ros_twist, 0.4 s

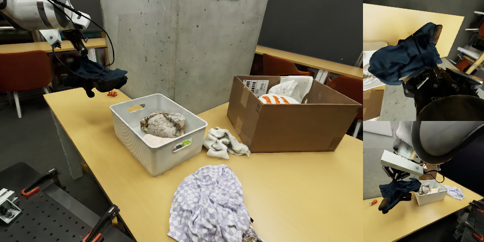R 727 451 355, 43 26 -87, 20 91 37, 10. Camera 159 -423 616, 74 43 -52, 53 -84 7

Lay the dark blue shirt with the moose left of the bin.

twist: {linear: {x: 0.002, y: 0.014, z: -0.262}, angular: {x: -0.05, y: 0.05, z: 0.00}}
gripper: {position: 0.000}
